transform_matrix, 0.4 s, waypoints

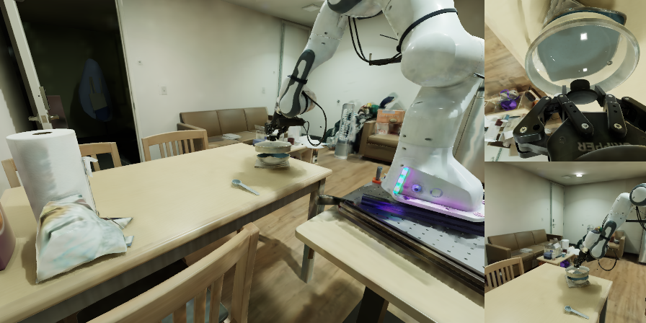R 664 -124 148, 44 -10 -89, 29 96 3, 54. Camera -137 706 406, 75 -58 -33, -61 -79 0
matrix: -0.852 0.287 0.437 0.664 0.269 0.957 -0.104 -0.124 -0.448 0.029 -0.893 0.148; gripper: 0.054

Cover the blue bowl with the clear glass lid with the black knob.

matrix: -0.845 0.270 0.461 0.661 0.253 0.962 -0.100 -0.122 -0.471 0.033 -0.882 0.154; gripper: 0.014
